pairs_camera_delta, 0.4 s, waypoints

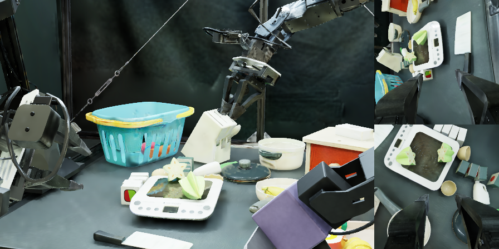R 86 -25 932, -55 83 -1, -30 -19 93, 36. L -158 64 683, 71 39 59, -14 90 -42, 45. Camera 334, 0 -98 -20

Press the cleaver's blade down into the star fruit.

done
